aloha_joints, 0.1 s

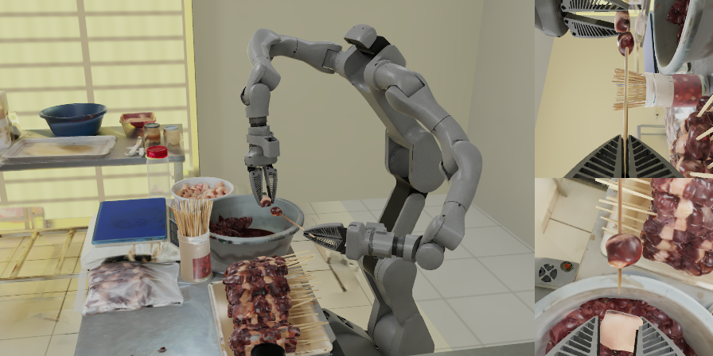R joints 57 0 -109 -84 72 -56 36, 425 156 234, -3 19 -98, 99 15 0, 33. L joints 82 50 -27 -67 90 -65 63, 384 404 225, 77 -64 -1, -1 1 -100, 2. Camera 968 1692 905, -32 -88 -34, -94 34 0
[1.432, 0.866, -0.479, -1.171, 1.569, -1.137, 1.107, 0.02, 0.993, -0.007, -1.909, -1.473, 1.263, -0.979, 0.628, 0.27]

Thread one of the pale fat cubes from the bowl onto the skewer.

[1.432, 0.866, -0.479, -1.171, 1.569, -1.137, 1.107, 0.00, 0.988, -0.005, -1.911, -1.472, 1.257, -0.974, 0.627, 0.25]
